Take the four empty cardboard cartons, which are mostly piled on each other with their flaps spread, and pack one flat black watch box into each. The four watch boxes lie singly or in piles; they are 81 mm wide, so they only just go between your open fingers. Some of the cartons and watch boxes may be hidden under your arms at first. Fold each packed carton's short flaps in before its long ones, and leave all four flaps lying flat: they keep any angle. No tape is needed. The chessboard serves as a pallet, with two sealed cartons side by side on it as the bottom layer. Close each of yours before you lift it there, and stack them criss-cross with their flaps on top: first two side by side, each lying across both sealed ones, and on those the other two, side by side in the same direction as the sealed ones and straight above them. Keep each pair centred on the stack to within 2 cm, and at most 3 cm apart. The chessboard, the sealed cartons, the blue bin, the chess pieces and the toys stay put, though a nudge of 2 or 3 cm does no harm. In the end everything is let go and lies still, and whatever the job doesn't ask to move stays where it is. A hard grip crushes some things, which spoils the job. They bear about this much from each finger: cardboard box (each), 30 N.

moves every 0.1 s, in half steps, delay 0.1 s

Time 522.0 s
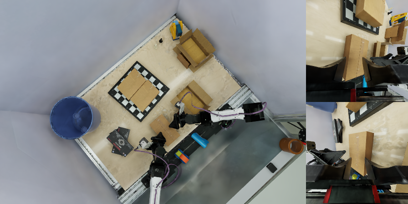C584 R526814251417556500549573548047 L505815232482563576550440562054

hold
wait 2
R492514503500504506500 L500508515508498501500
R483524504499508514500 L501518530515496500500
R480540503499508513500 L501536529513494499500
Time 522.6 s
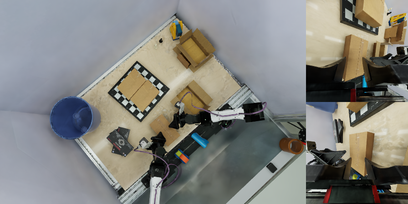C584 R525814251416554500548574547047 L505814233481561577550438561054

R488558502500508504500 L503558514504494500500
R487544490500504500500 L514544512501496498500
R483526478 L529520518503500497500
R484506470496496505500 L539502520505508493500
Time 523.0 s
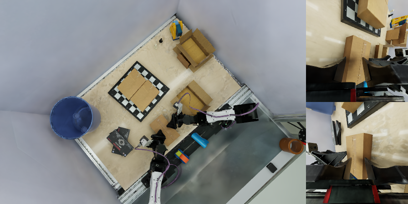C584 R523821252416554503549574546047 L505822236479561576548439563055

R480488464494490510500 L546488519507514488500
R482478465492488510500 L543480517508516486500
R482478465492488510500 L542478514507516488500
R486472466493486506500 L539472511504516489500
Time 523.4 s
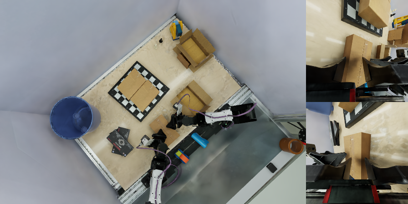C584 R522823251417555504551573546048 L506824236477562575549440564055

R487466467494484504500 L535468510502516490500
R490450472494480498500 L529448507497516490500
R493432480495478496500 L523430507496516490500
R485392490494478500500 L515394517498514488500
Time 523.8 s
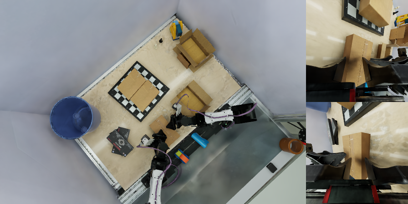C584 R522822250419559502553570547048 L506822236478565573550444566055

R476364495492476503500 L510372523501512487500
R458350503493476508500 L503354542507512488500
R447348504491472512500 L499348556513516488500
R422372523491472516500 L482364588522518487500
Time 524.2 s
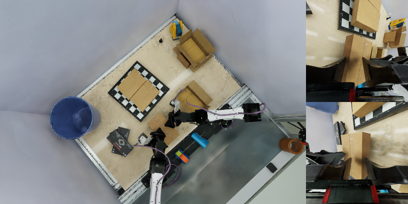C584 R518803255420560499552570549048 L502803240476565572549444567056

R405394533493470519500 L469382615528520490500
R390442544491470516500 L454424626525520491500
R386472549492470514500 L449446633525520491500
R390490549492468510500 L445464631523520492500
